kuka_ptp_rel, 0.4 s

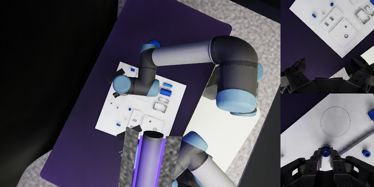R joints -161 -65 108 -134 -90 49, 495 55 46, 0 0 -100, -51 -86 0, 14. L joints -203 -116 117 -88 -89 18, 326 258 306, -3 2 -100, -66 -75 0, 85. Camera 373 134 1343, 3 -7 -100, -91 -42 0

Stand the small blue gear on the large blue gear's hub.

R: PTP_REL {A1 0.03, A2 -1.98, A3 -0.85, A4 2.82, A5 0.00, A6 0.03}
R: GRIP(0.1)
